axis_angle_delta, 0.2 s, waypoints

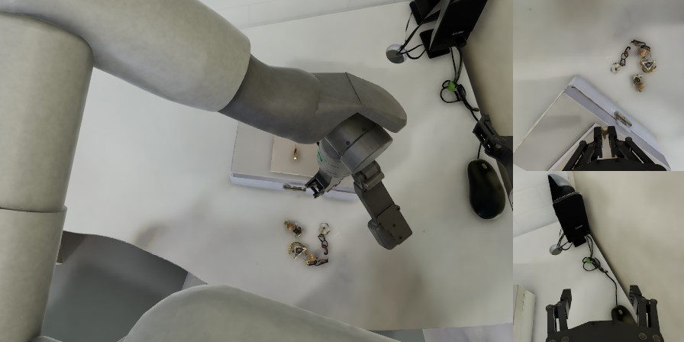R 474 -234 226, 82 10 -57, 12 -99 -1, 72. L 334 -16 134, 0 -6 -100, -82 57 -4, 9. Camera 126 37 917, 23 8 -97, 32 -95 0

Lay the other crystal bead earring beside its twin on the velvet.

left position: 2.4 2.7 -0.2; rotation: 0.15 -0.02 -0.99 24.0; gripper: 0.2
